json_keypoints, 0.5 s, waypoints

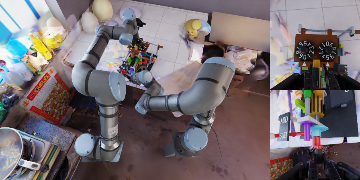R 481 46 97, 46 32 -83, -39 -76 -51, 17. L 723 -5 233, 23 -12 -96, -46 -89 0, 27. Camera -122 18 1068, 47 0 -89, -4 -100 -2
{"right": {"points": [425.7, 7.4, 196.7, 487.9, 60.1, 106.7, 473.6, 32.1, 87.9]}, "left": {"points": [694.7, 9.7, 349.1, 711.8, -25.9, 233.3, 733.5, 16.3, 233.3]}}

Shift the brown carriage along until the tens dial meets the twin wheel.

{"right": {"points": [420.9, -3.1, 178.2, 479.9, 42.7, 83.7, 472.1, 27.3, 73.5]}, "left": {"points": [694.7, 9.6, 349.0, 712.0, -25.8, 233.2, 733.5, 16.0, 233.2]}}
